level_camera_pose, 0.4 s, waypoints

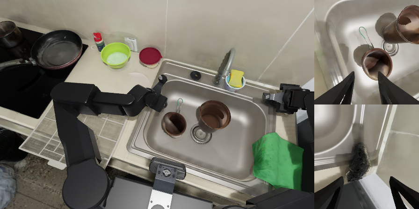R 559 737 420, 21 84 50, 12 -53 84, 76. L 23 735 393, 45 85 25, 76 -22 -61, 39. Base. Camera 860, 0 88 47, 100 0 0
R640684355521584550512447584076 L506684348545585525576478439039 B500500500

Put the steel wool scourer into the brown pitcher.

R640684355520584550512447584076 L506684348545585525576478439040 B515489501
